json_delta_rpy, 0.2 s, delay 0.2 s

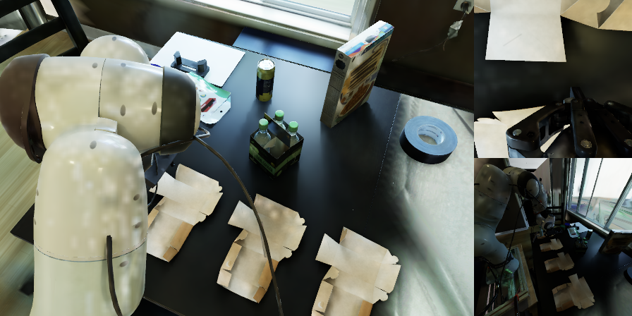R 465 250 19, -13 18 -98, -98 11 15, 0. Camera 0 -175 955, 56 14 -81, 24 -97 0

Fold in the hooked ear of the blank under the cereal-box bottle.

{"arm": {"position": {"x": 0.8, "y": 8.9, "z": 9.7}, "rotation": {"roll": 0.0, "pitch": 0.2, "yaw": -0.2}}}
